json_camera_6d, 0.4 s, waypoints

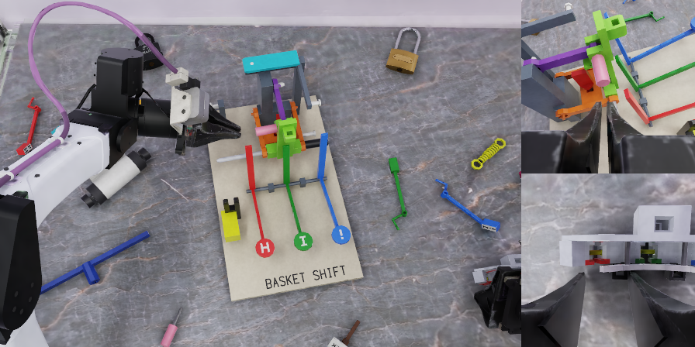R 381 196 837, -14 -33 93, 99 -3 14, 41. L -43 -69 812, 98 5 20, 0 98 -22, 4. Camera 868, -1 -42 -91
{"right": {"position": [0.381, 0.196, 0.837], "rotation": [0.022, -0.942, -0.334, 0.990, -0.027, 0.141], "gripper": 0.041}, "left": {"position": [-0.043, -0.069, 0.812], "rotation": [0.207, -0.217, -0.954, -0.001, 0.975, -0.222], "gripper": 0.004}}

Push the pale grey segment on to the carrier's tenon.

{"right": {"position": [0.391, 0.191, 0.842], "rotation": [0.013, -0.941, -0.338, 0.995, -0.022, 0.098], "gripper": 0.041}, "left": {"position": [-0.043, -0.069, 0.811], "rotation": [0.207, -0.217, -0.954, -0.001, 0.975, -0.222], "gripper": 0.003}}
